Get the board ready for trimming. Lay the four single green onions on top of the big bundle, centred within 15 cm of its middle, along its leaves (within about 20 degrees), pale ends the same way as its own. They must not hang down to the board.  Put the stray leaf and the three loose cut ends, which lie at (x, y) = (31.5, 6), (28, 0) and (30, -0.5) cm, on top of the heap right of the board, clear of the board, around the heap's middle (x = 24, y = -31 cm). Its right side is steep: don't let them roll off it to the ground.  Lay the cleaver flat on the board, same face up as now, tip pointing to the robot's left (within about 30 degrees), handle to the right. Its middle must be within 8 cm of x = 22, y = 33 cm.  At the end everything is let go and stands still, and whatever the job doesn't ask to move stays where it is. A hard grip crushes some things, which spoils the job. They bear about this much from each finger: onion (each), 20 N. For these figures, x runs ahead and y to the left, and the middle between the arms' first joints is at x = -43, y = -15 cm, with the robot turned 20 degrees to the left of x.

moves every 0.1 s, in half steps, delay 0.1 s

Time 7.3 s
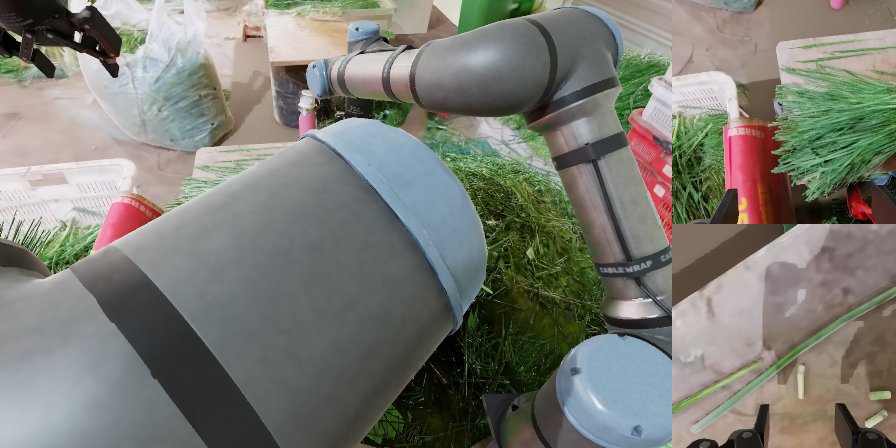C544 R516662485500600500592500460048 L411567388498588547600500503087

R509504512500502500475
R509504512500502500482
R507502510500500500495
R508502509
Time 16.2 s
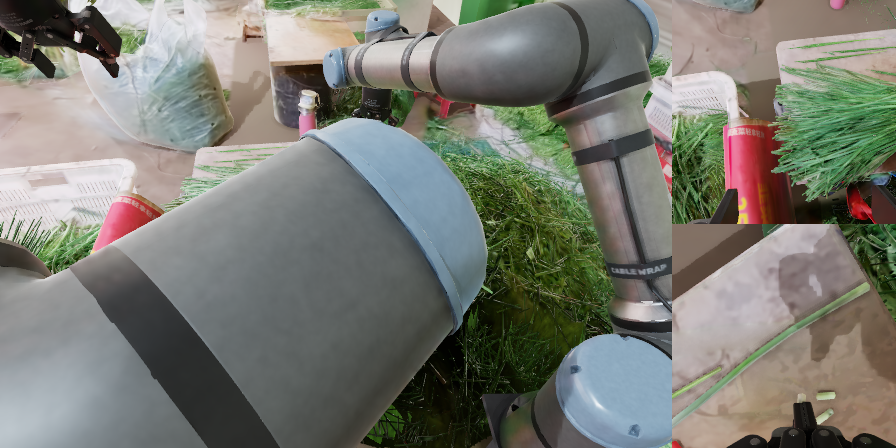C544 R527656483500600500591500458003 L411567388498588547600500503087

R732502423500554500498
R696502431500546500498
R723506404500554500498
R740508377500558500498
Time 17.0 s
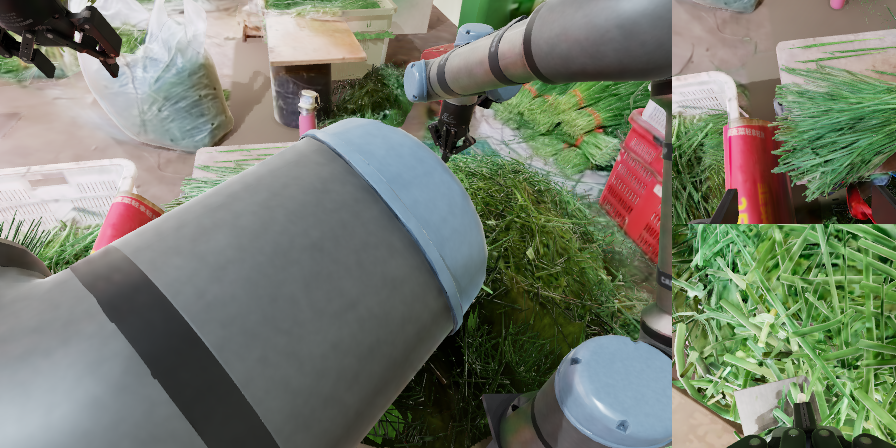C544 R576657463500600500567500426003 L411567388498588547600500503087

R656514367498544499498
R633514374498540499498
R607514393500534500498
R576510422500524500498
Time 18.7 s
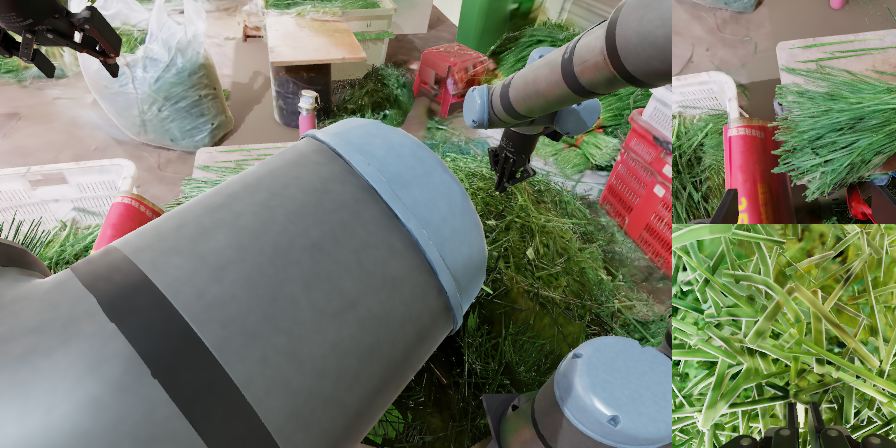C544 R603659440500600500545500410014 L411567388498588547600500503087

R459416529
R460430527
R466450522
R478470513
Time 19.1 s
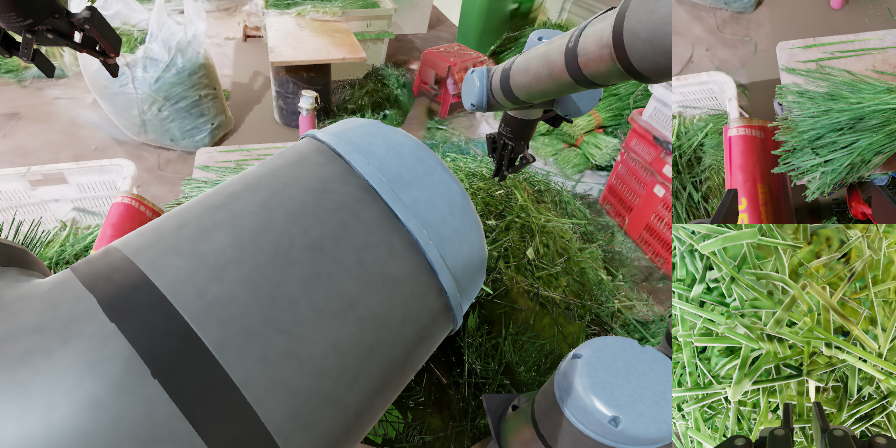C544 R599651442500600500544500410016 L411567388498588547600500503087

R488484506
R495492504
hold
R503504500
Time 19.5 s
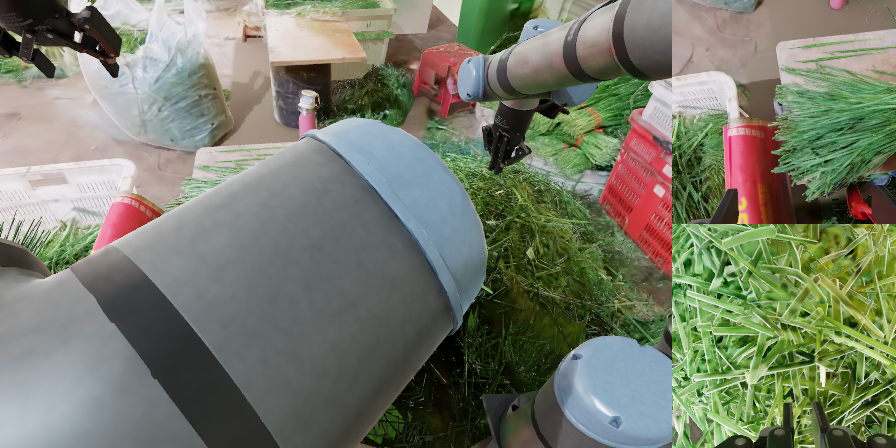C544 R597647443500600500544500410016 L411567388498588547600500503087

R504506498
R504506498
R504506498
R505506496
R504504498
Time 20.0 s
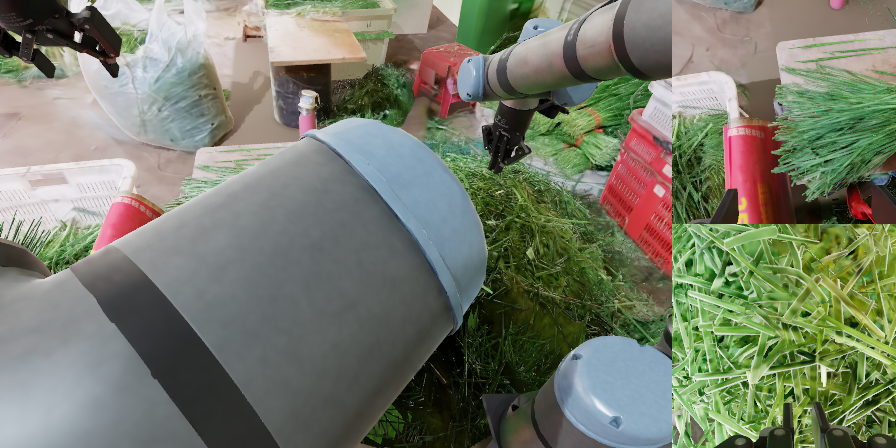C544 R597647443500600500545500410016 L411567388498588547600500503087

R501504498
hold
hold
hold
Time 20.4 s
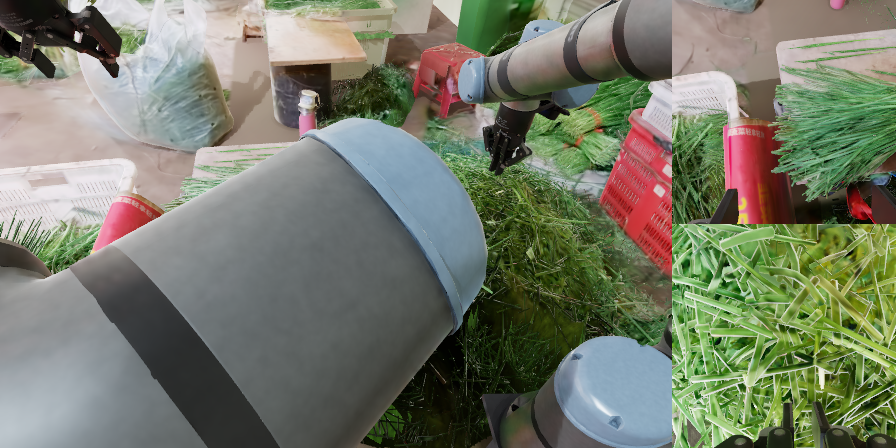C544 R597648443500600500545500410016 L411567388498588547600500503087

R490498510
R466498539500504500500
R428500584500508500500
R379504630500512500500
R328510669500518500500
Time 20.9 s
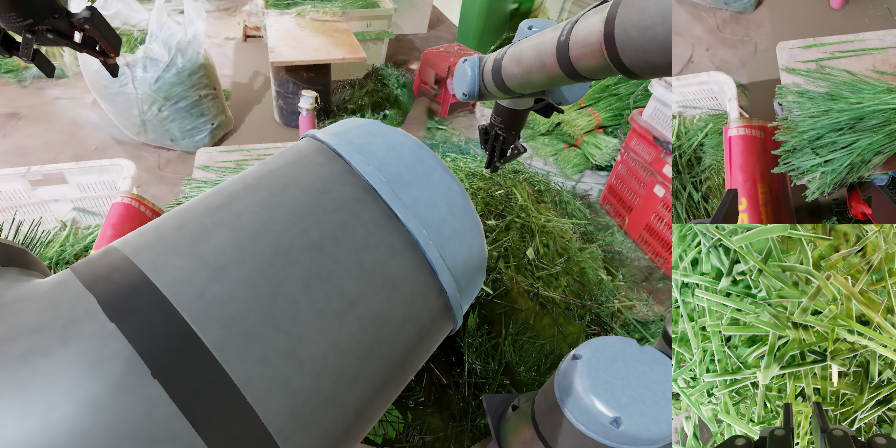C544 R595648446500600500544500410016 L411567388498588547600500503087

R352510639500516500500
R317520653500518500500
R283530658500520500500
R320526626500516500500
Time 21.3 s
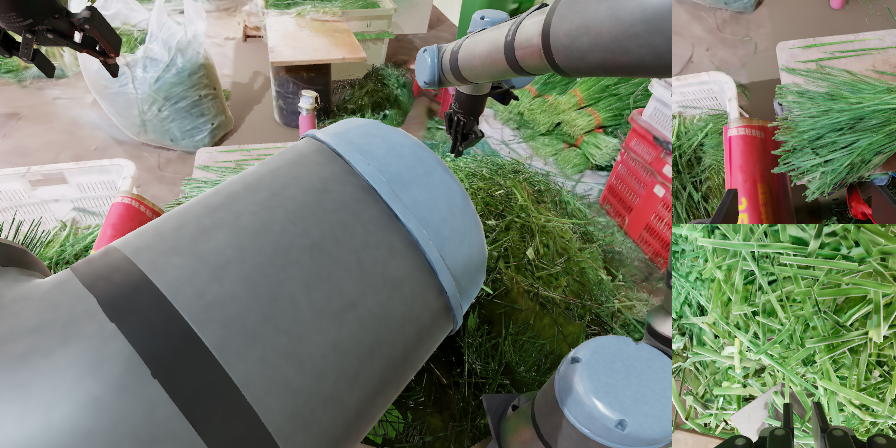C544 R575650466500600500537500407016 L411567388498588547600500503087

R285538629500520500500
R265546619500520500500
R308540592500516500500
R294546584500518500500
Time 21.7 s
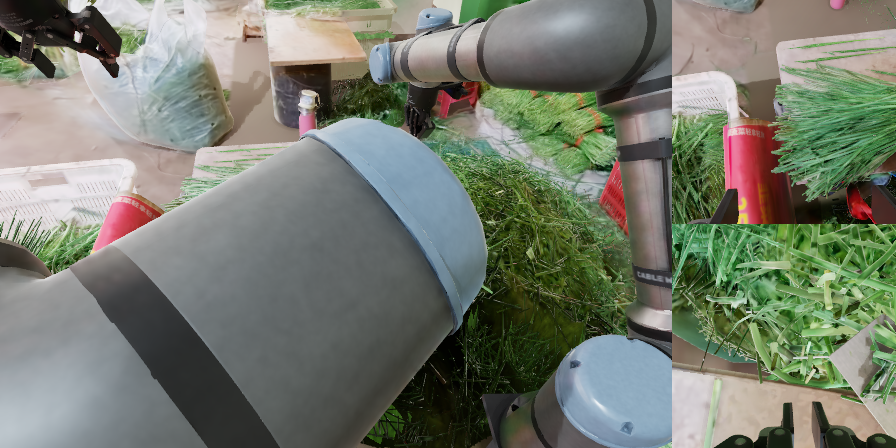C544 R550654482500600500529500404016 L411567388498588547600500503087

R298550567500518500500
R310550556500516500500
R341542539500514500500
R389528525500508500500
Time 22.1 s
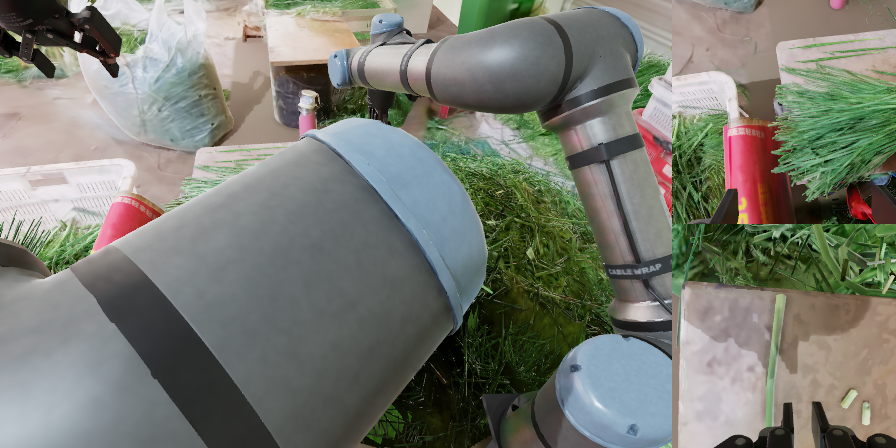C544 R527660491500600500522500403016 L411567388498588547600500503087

R433516513
R464508505
R482504504
R490500503
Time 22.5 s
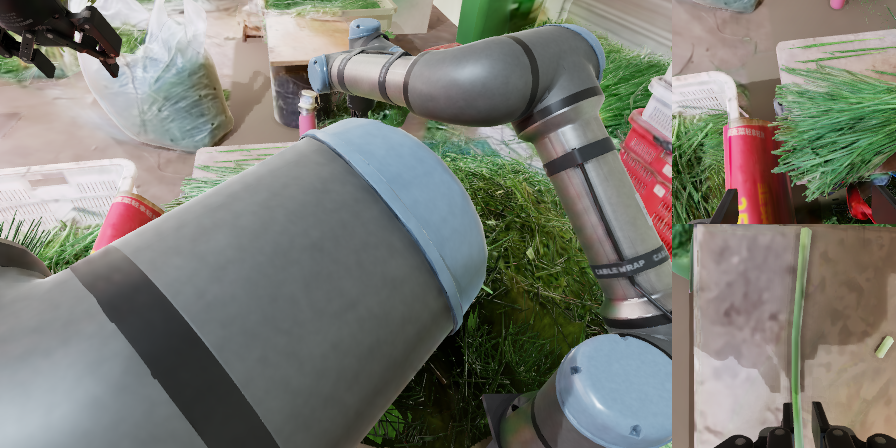C544 R517663493500600500520500402016 L411567388498588547600500503087

R494500501
hold
hold
hold
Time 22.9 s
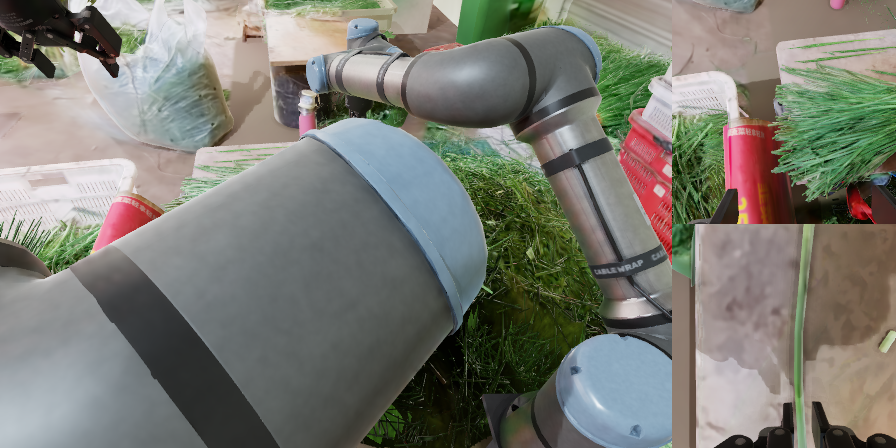C544 R516663493500600500520500402016 L411567388498588547600500503087

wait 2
R510506503
R521512505
R531518508
R539522511500498500500
R536520509
R527524507
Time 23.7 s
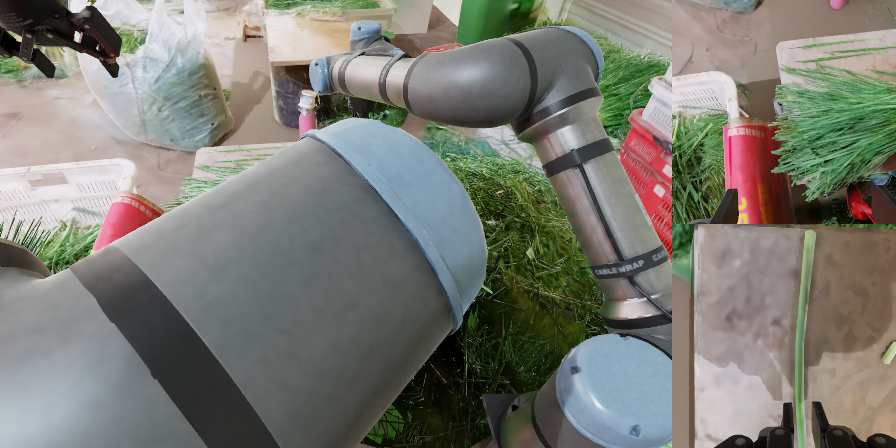C544 R518664494500600500520500402016 L411567388498588547600500503087

R518528506
R510524503
R506518502
R504512501
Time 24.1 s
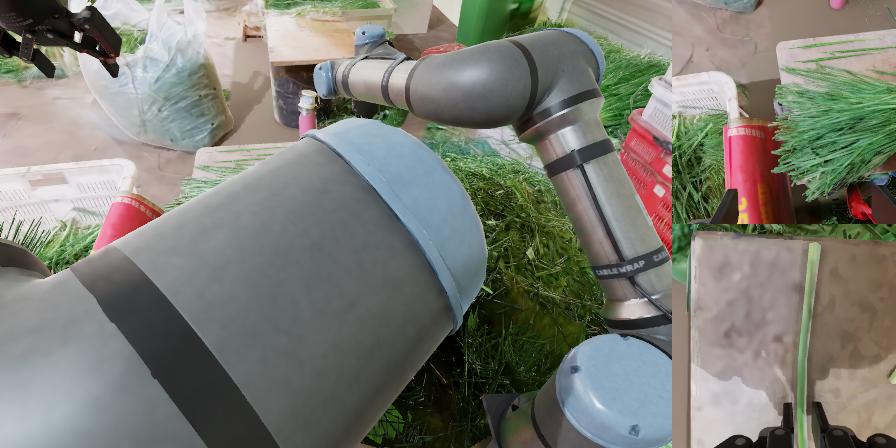C544 R520667495500600500521500402016 L411567388498588547600500503087

R504508501
R504504501
R504504501
R503502500500500500486
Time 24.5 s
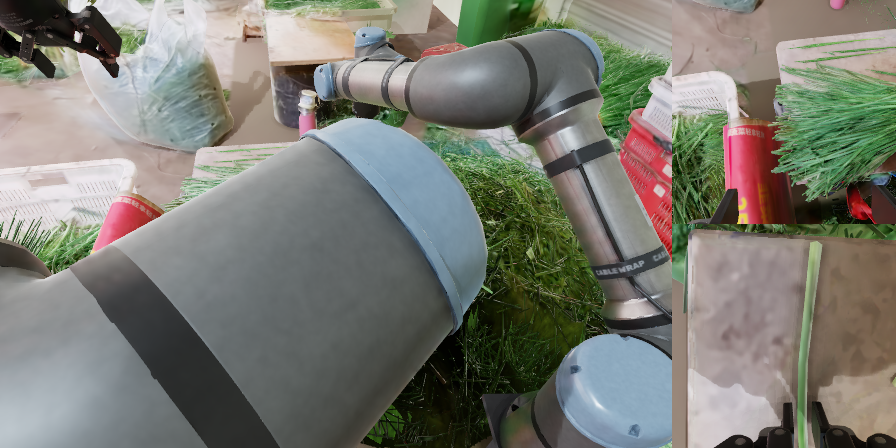C544 R521668495500600500521500402016 L411567388498588547600500503087

R502502501500500500486
R500500500500500500486
hold
R500500500500500500495
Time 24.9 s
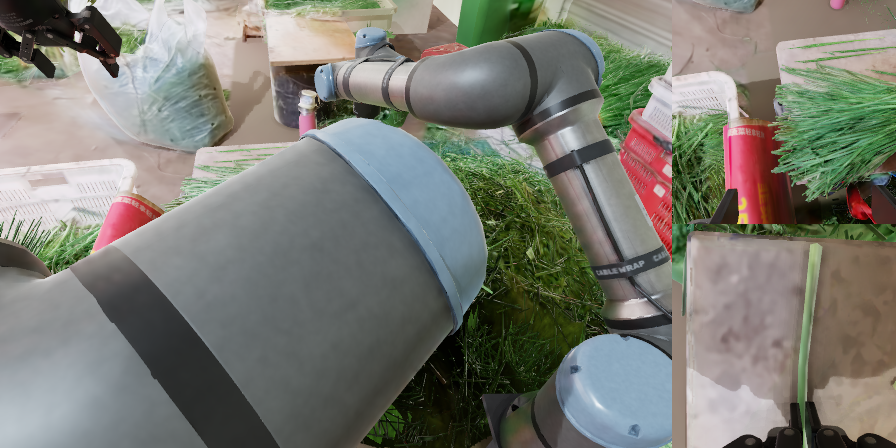C544 R521668495500600500521500402005 L411567388498588547600500503087

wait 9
R500484500
R500468500
R529434481
R556400464
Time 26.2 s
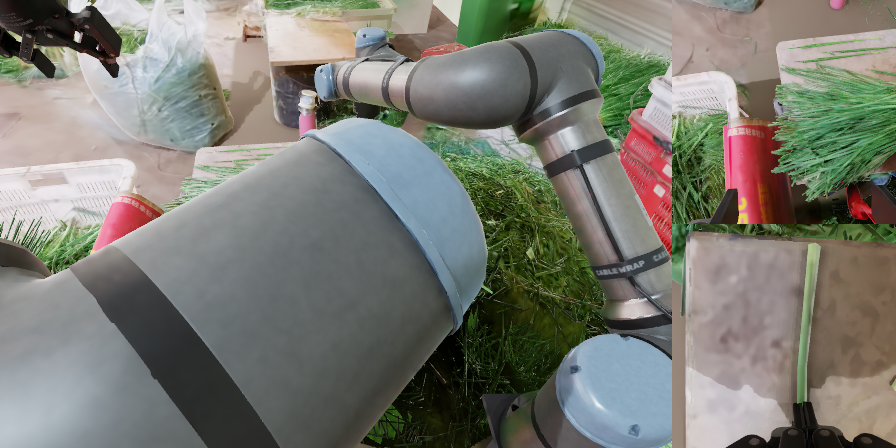C544 R521668495500600499521499402003 L411567388498588547600500503087

R555412466
R544434471
R527460480
R514478491
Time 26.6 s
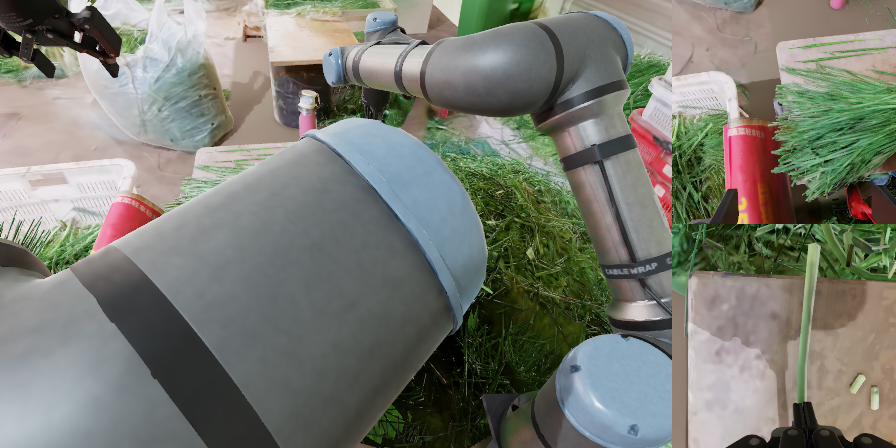C544 R527658491500600499521499402003 L411567388498588547600500503087

R506488495
R504492498
R501494498
hold
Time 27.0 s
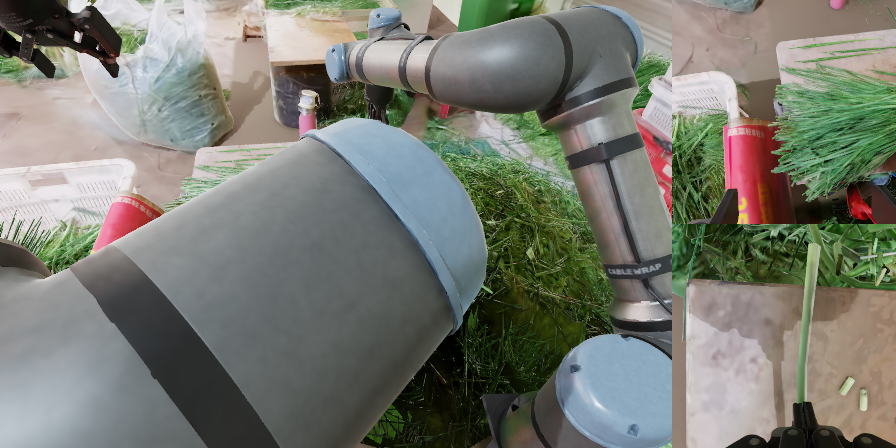C544 R528656490500600499521499402003 L411567388498588547600500503087

hold
hold
hold
R506502499500498500497
R525502496500494500497
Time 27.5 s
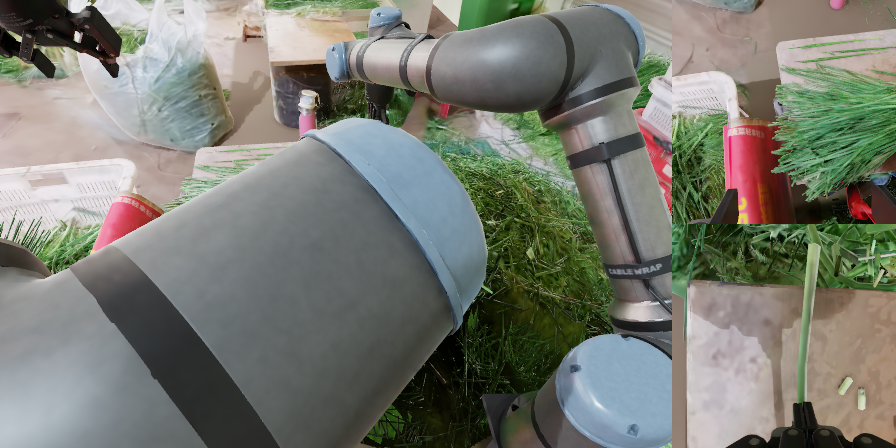C544 R528655490500600500521500402003 L411567388498588547600500503087

R556500489500486500497
R591498478500478500497
R628498465500470500497
R661498447500462500497
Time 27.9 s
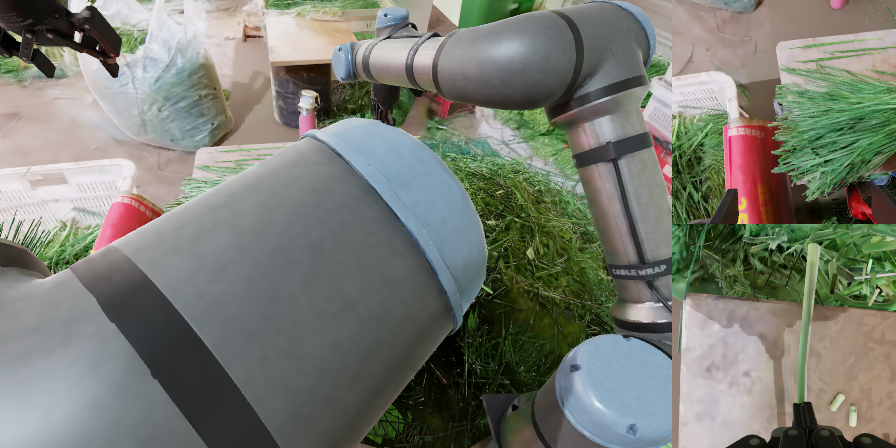C544 R534656489500600499525499403003 L411567388498588547600500503087

R687500429500454500497
R708502410502448501497
R720504391502444501497
R724506372502442501497
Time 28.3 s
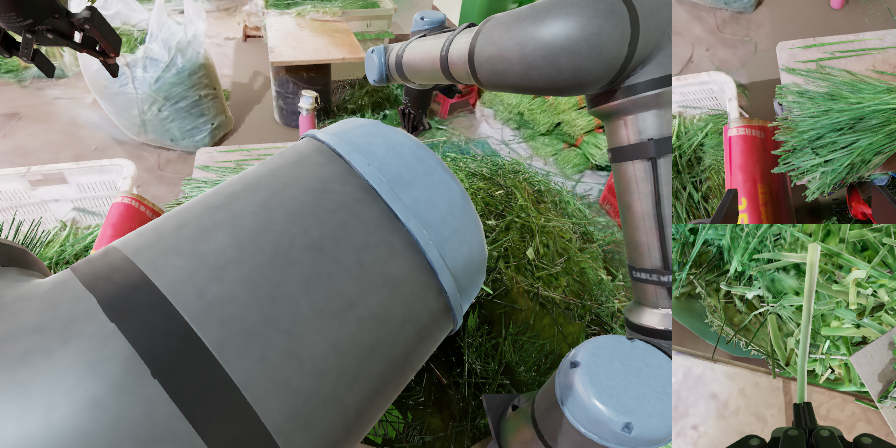C544 R555655481500600499542499409003 L411567388498588547600500503087

R672506396500456500497
R667508385500456500497
R661510373500454500497
R665514358500452500497
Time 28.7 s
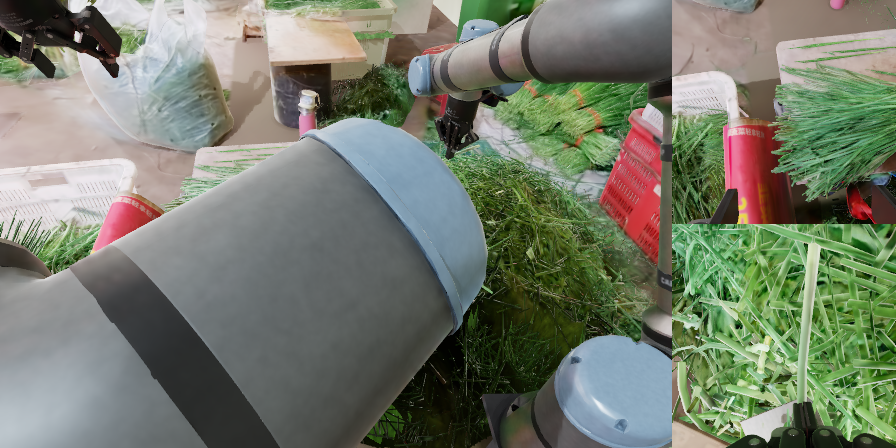C544 R578656468500600500560500420003 L411567388498588547600500503087

R662516349500450500497
R646516349500454500497
R626516360500458500497
R601514381500466500497
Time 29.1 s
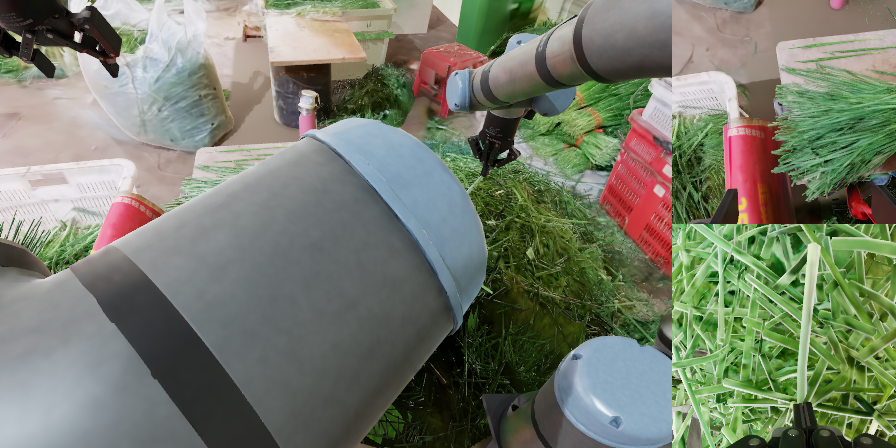C544 R598658450500600499575500434003 L411567388498588547600500503087

R574512410500474500497
R546508442500484500497
R527504467501490498497
R513502482
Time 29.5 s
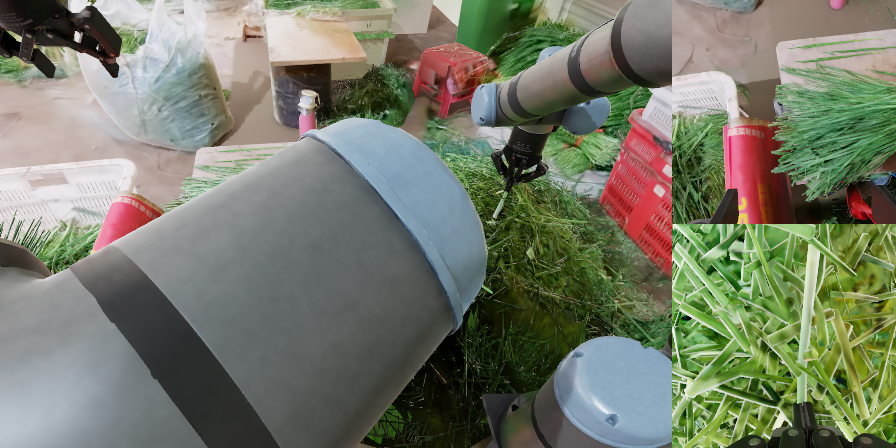C544 R607659439500600499582500443003 L411567388498588547600500503087

R506502492
R502500497
hold
hold
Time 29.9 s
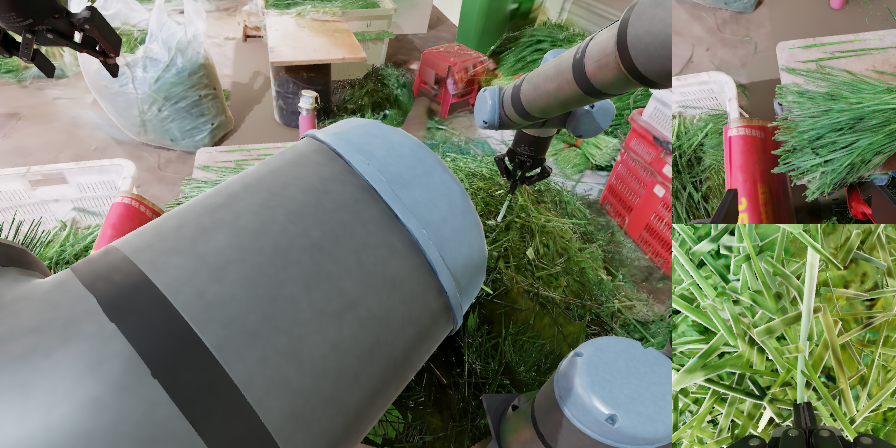C544 R609659437500600500583499445003 L411567388498588547600500503087

R500500500500500500514 L500500500500500500460
R500500500500500500512 L500500500500500500460
R500490500499500502512 L500500500500500500460
R500480500499500502512
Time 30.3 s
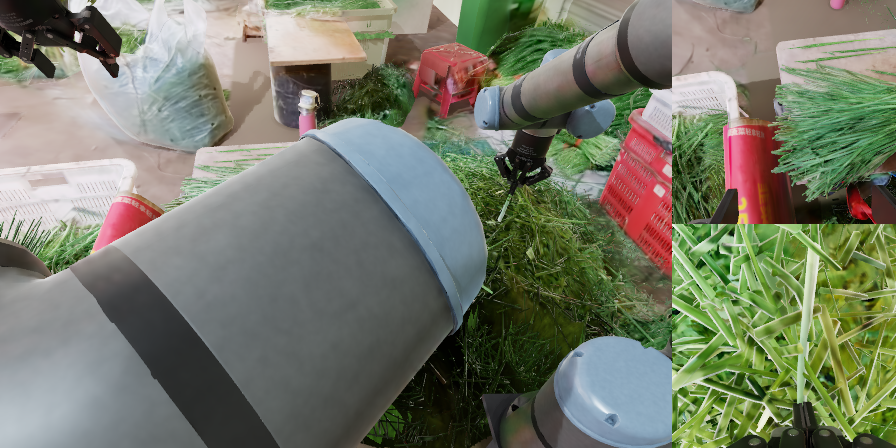C544 R609659437501600500583499445007 L411567388498588547600500503083

R500472500 L500500500500500500460
R500466503 L500500500500500500460
R499470502 L500500500500500500464
R495474504 L500500500500500500468
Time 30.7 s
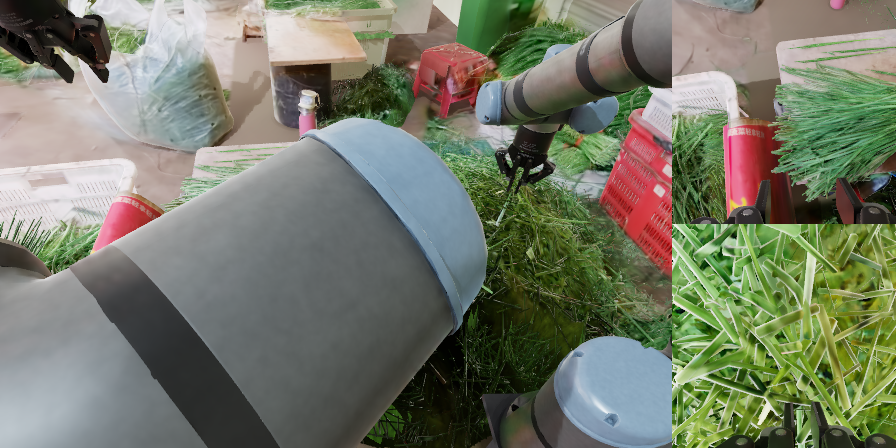C544 R609656437500600499583500445015 L411567388498588547600500503045

R491476506 L500500500500500500473
R488480506 L500500500500500500484
R485480506
R485482506
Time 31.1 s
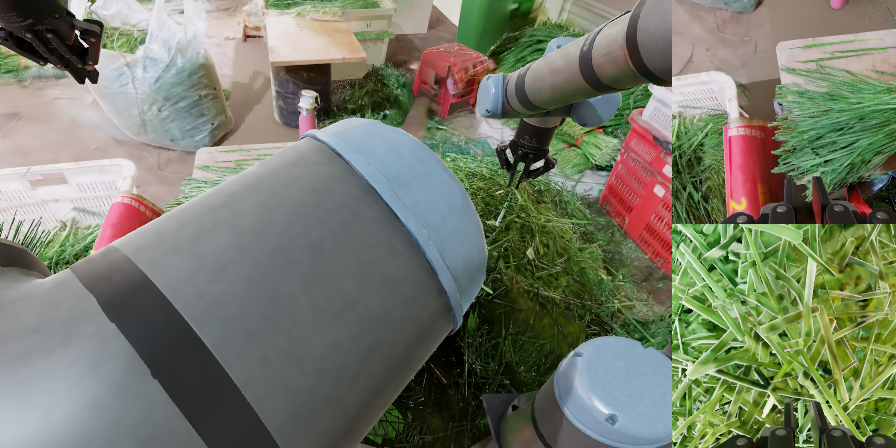C544 R608654437500600499583500445015 L411567388498588547600500503015

R485484506
R485486506
R487486508
R488488506
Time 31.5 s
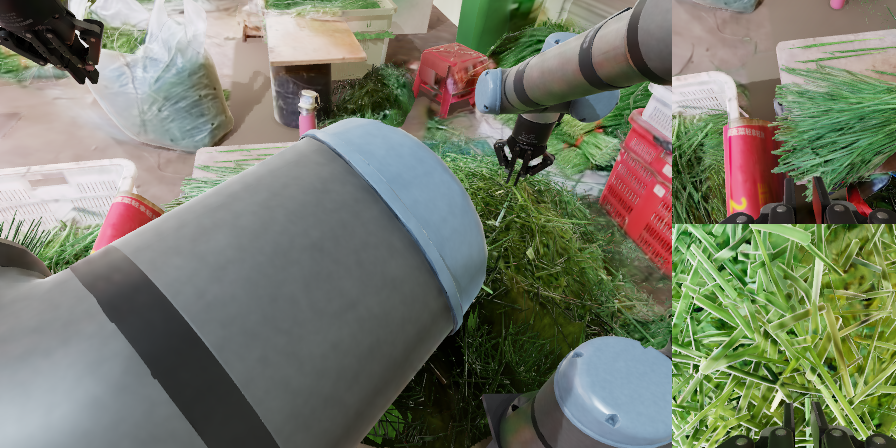C544 R607652438500600499583500445015 L411567388498588547600500503016

R488488506
R489490504
R491490506
R492492504
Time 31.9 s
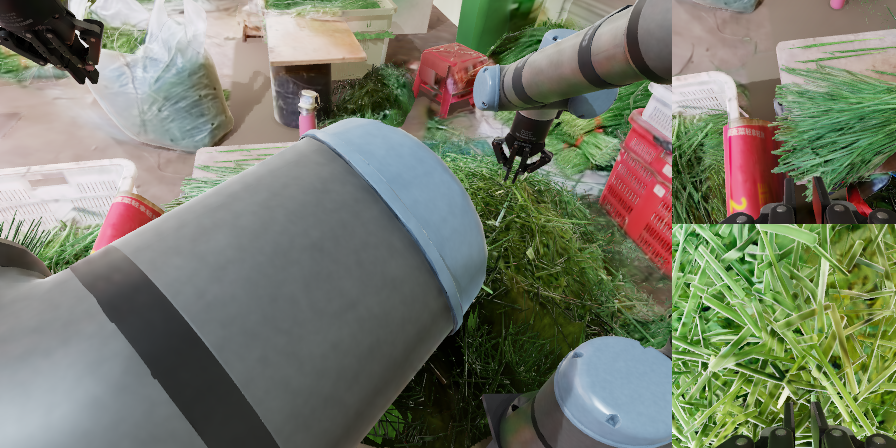C544 R606650439500600499583500445015 L411567388498588547600500503016

R492492504
R492492504
R492492504
R492492504
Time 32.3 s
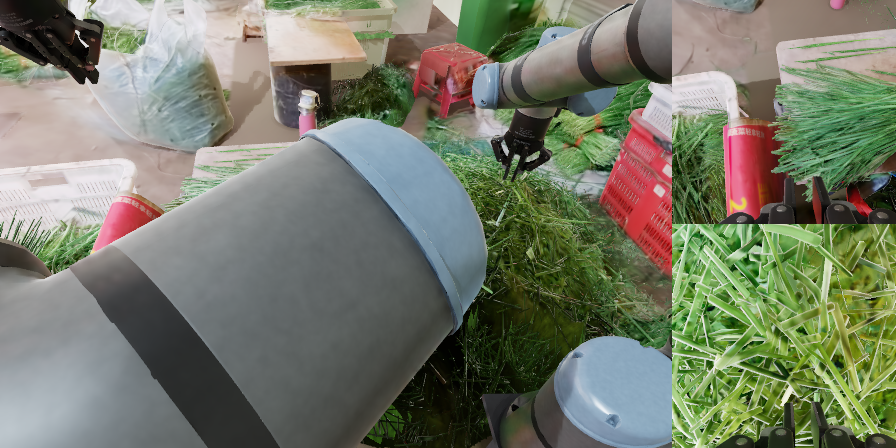C544 R605650439500600499583500445015 L411567388498588547600500503016

R493492502
R493494502
R493494502
R492494504
